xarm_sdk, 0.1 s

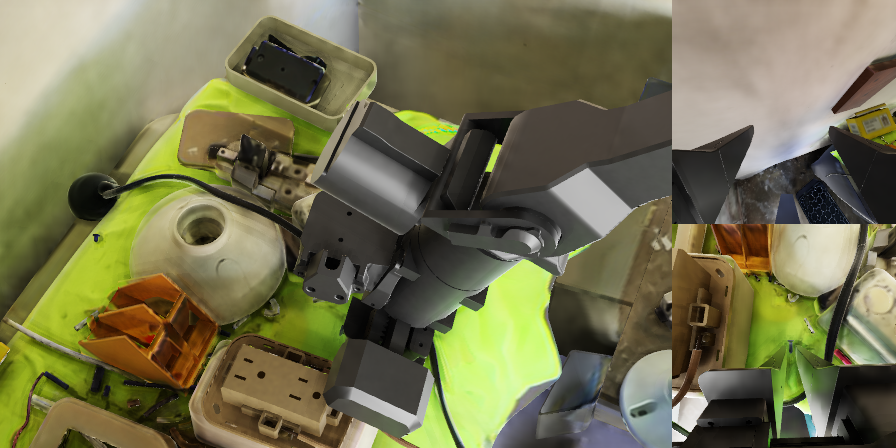R 313 -234 14, 35 24 -90, 53 -85 -2, 11. L 347 405 292, 78 2 -62, 1 -100 -2, 86. Camera 9 51 806, 40 -35 -84, -68 -74 -2
right.set_servo_cartesian([312.9, -234.1, 13.9, -178.8, -25.2, 31.4])
right.set_gripper_position(106)
left.set_servo_cartesian([347.0, 405.2, 291.9, -178.2, -51.3, -0.9])
left.set_gripper_position(850)

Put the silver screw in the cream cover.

right.set_servo_cartesian([312.1, -233.2, 13.3, -178.8, -24.9, 31.3])
right.set_gripper_position(0)
left.set_servo_cartesian([347.0, 405.2, 292.1, -178.3, -51.4, -0.8])
